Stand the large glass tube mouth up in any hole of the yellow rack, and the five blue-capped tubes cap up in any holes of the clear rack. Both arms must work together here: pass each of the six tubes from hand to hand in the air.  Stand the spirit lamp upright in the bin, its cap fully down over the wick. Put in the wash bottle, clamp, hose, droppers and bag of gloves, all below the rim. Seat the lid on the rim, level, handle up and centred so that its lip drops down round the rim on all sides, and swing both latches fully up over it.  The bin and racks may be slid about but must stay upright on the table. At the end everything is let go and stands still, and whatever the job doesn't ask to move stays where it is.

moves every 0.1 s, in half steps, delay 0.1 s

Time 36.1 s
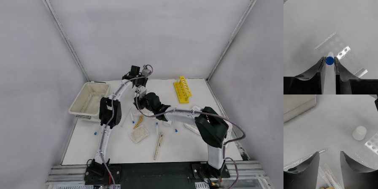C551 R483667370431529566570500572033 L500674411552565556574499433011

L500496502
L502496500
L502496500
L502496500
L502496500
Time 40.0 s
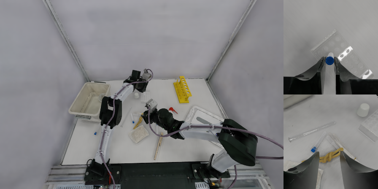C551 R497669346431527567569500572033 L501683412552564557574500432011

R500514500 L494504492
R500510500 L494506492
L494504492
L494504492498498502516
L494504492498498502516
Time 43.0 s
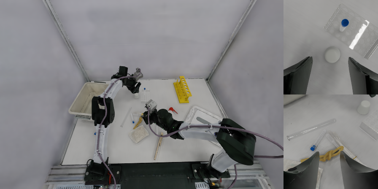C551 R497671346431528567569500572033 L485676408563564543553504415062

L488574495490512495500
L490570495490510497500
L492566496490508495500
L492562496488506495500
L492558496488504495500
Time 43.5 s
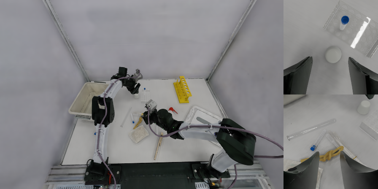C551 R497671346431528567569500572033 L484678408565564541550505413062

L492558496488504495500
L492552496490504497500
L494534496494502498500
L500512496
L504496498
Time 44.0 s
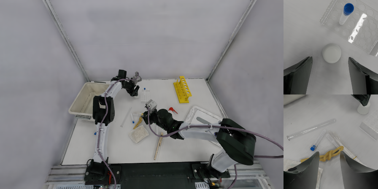C551 R497671346431528567569500572033 L483687407566565537549499413062

L506488502
L504488502
L502490500
L502490500
L502492500
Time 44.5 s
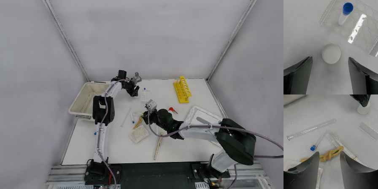C551 R497671346431528567569500572033 L483687408567565536548499412062

L502492498
L502492498
L500492500
L500490500
L500490502
L500490502
R510508495488510495500 L504516502
R523516487478522493500 L508542500
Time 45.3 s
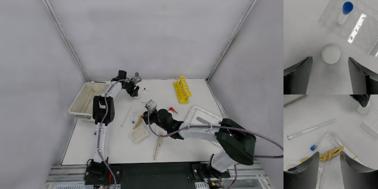C551 R497671346431529567570500572033 L483687407567565536548499412062

R531522482469530488500 L508552500
R535518476465534488500 L506552502500500500500
R537512476463536490500 L505532510
R543508476463540490500 L507528510
R545510474463540490500 L506534504
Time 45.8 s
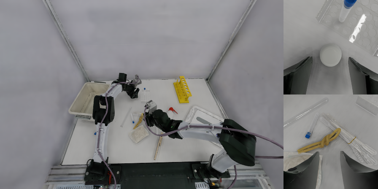C551 R502678344446548569581506559033 L483692408567564537548501412062

R548514471461540488500 L506538498
R552516469461540488500 L504538496
R554520471461542486500 L504538494494500502500
R554526469461542484500 L504536494494500502500
R554532467459542482500 L504536494494500502500
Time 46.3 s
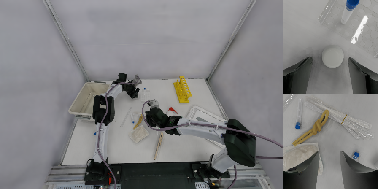C551 R508680340465566567592512537033 L483692408567563539548502412062

R556542465457540480500 L504536494494500502460
R560546463455540477500 L504532496494500502460
R562544463455540477500 L504516496494500502460
R560540463455540479500 L502502494494500502466
R556536465459538482500 L484476493494494502466
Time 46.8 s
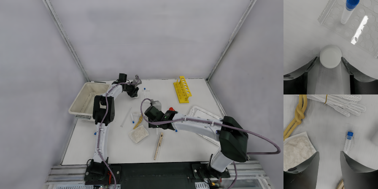C551 R514685336485582555599509513033 L483693408567563539548502412035

R552532463461532484500 L468452490494490502466
R546528463463528484500 L453428489494484502490
R536518468473520488500 L455426487494486502490
R527512475480514491500 L441406489498482500490
R521506479486508493500 L426390494502480500490
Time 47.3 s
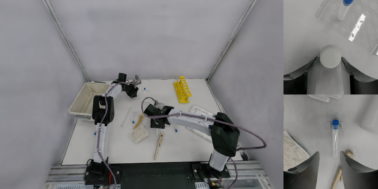C551 R520690333500591541600502494033 L482692406567565537550498413035

R515504485490504495500 L414376495504476500490
R513504489492504496500 L430392494504480500490
R511504489492502496500 L428398492504480500490
R511504491494502498500 L429402488504480502490
R506502494 L421398484502480502490
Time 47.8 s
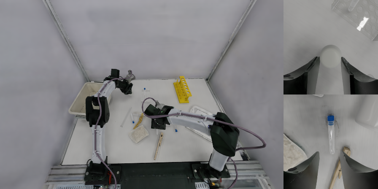C551 R521690331503593538600500492033 L471680406563564543557499418035

R504500498 L431408488504482502490
L425402488504480500490
L425398488506480500490
L417388485506480500490
L431396488508482502490
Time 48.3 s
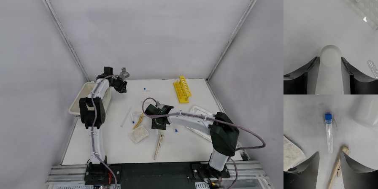C551 R522690331503593536600500491033 L460673403559566546564497423035

L427394488508482502490
L425396482508482502490
L415396479506480502490
L427408480506484502490
L421406478506484502490
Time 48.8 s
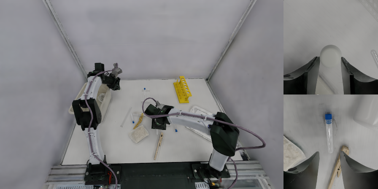C551 R522690331503593536600500491033 L448664403555566552570497429035

L421408476506484502490
L415406471506484502490
L431420476506488502490
L425432472506492502490
L421444472504496502490
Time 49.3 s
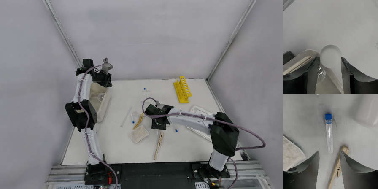C551 R522690331503593536600500491033 L435654401550565558577498436035

L419450471
L431462474
L447500473
L467524472494504496490
L477526479496504496490
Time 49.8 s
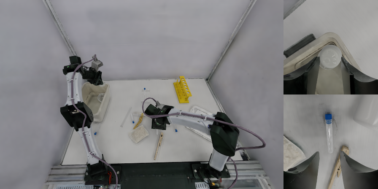C551 R522690331503593536600500491033 L421648399546564561579502438035

L479522483
L476496491506502500490
L476482495510502501490
L478478495510502501490
L478482493510502501490
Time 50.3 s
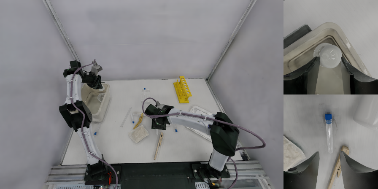C551 R522690331503593536600500491033 L419656397548567557578497438035

L478488491508502500490
L480488491508502498490
L484476491510502501490
L488468493510502501490
L492466494510502501490
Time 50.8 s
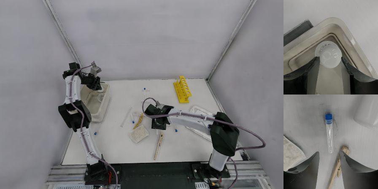C551 R522690331503593536600500491033 L416659397548567557578497438035

L492462494510502501490
L492462494510502501490
L494462494508502500490
L496466494508500500490
L500470496506500500490
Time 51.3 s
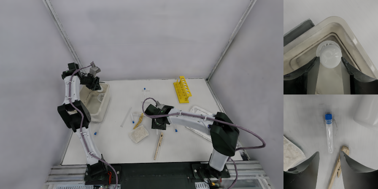C551 R522690331503593536600500491033 L415658397548566558578498437035

L504476496
L504490498
L500504500
L500512500
L500512500
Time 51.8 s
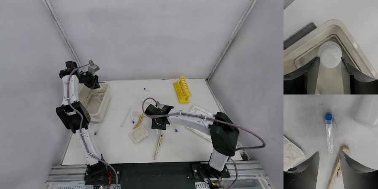C551 R522690331503593536600500491033 L415653396548564560578501437035

L500512500
L500512502
L500510502
L500510502
L500510502
L498510502
L498512502
R500526498500498500500 L486512497498496500490
R500552498500496500500 L474512493498492500490
